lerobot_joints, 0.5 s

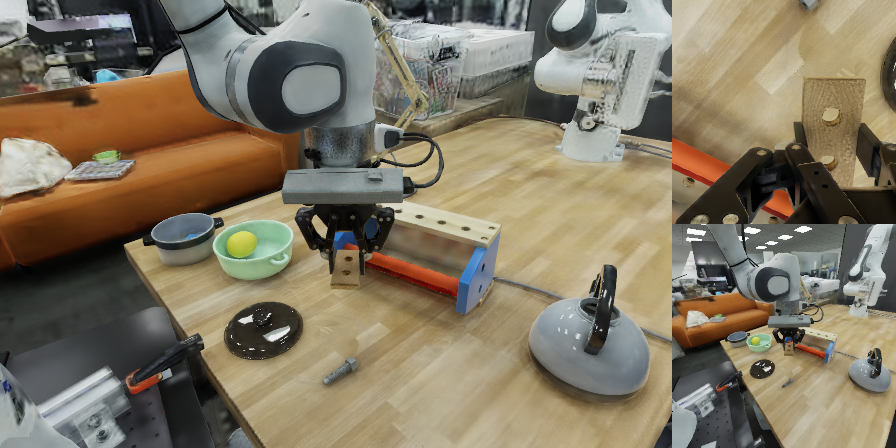R joints 21 9 -9 -148 5 157 -45, 436 84 105, 0 -1 -100, -79 62 0, 40. Camera 175 -340 446, 44 76 -48, 85 -52 -5
{"j1.pos": 21.4, "j2.pos": 9.2, "j3.pos": -9.3, "j4.pos": -147.8, "j5.pos": 5.2, "j6.pos": 156.6, "j7.pos": -44.6, "grip.pos": 45}

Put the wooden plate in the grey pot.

{"j1.pos": 25.2, "j2.pos": 5.2, "j3.pos": -7.7, "j4.pos": -149.1, "j5.pos": 3.0, "j6.pos": 154.1, "j7.pos": -37.2, "grip.pos": 0}
